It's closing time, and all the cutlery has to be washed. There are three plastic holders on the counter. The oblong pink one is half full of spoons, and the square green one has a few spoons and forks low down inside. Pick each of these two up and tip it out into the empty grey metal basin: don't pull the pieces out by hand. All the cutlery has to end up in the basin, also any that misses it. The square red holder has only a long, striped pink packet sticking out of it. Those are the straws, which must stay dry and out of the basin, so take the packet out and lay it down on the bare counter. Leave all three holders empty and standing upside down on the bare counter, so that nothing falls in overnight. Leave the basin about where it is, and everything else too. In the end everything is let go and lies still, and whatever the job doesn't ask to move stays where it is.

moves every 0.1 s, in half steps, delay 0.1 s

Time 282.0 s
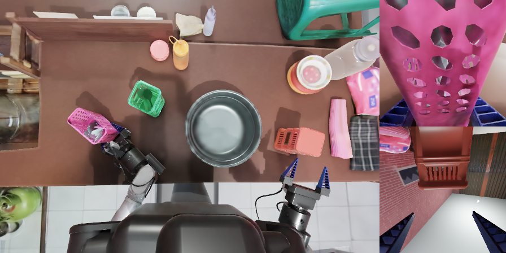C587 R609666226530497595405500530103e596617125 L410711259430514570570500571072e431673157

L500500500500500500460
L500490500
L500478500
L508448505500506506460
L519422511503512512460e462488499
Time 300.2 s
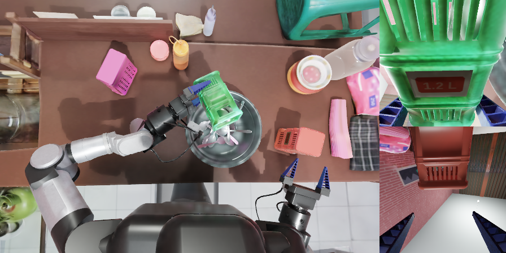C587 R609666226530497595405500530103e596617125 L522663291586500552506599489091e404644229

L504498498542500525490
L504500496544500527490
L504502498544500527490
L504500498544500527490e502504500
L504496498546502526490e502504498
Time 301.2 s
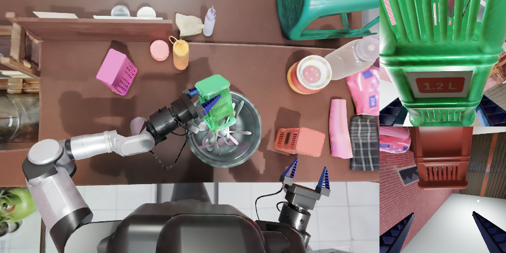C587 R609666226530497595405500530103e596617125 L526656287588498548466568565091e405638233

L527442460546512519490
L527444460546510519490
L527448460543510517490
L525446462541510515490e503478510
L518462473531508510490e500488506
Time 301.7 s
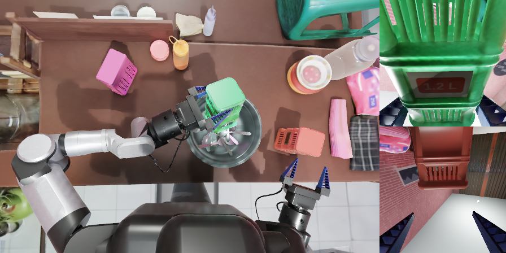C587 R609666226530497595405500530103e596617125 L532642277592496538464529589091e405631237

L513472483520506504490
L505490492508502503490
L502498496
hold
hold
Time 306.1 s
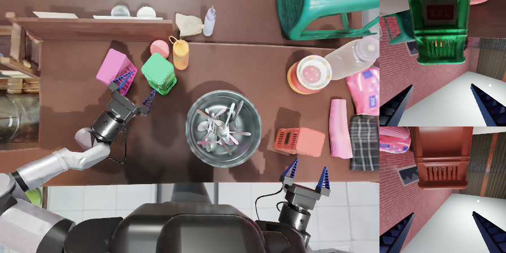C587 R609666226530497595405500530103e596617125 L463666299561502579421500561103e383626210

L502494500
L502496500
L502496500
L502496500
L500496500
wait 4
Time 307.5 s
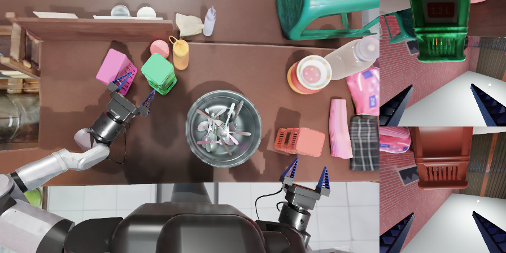C587 R609666226530497595405500530103e596617125 L463666299562501579421501561103e382626209

hold
hold
hold
hold
hold
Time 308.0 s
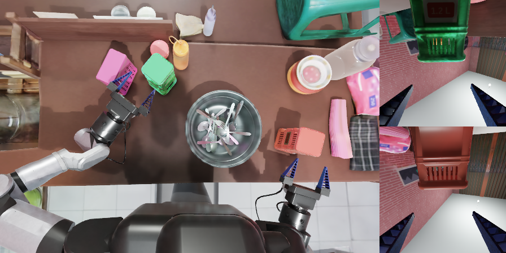C587 R609666226530497595405500530103e596617125 L463666299561501579421501561103e382626209

done
